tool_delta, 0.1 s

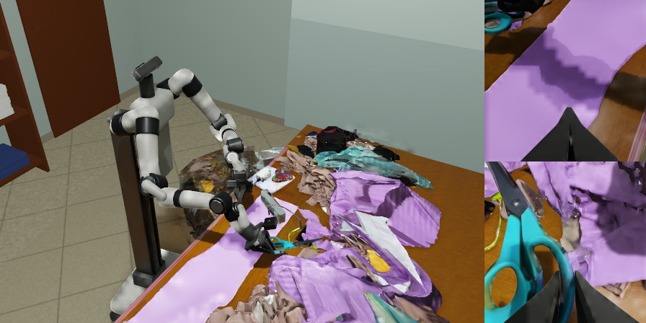R 103 1141 1118, 73 67 -16, -22 0 -98, 13. L -9 1112 1328, 0 55 -83, -100 -1 -1, 0. Camera 1207, 0 56 83, 100 0 0

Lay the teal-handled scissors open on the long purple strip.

R469490478496499504487 L500500500
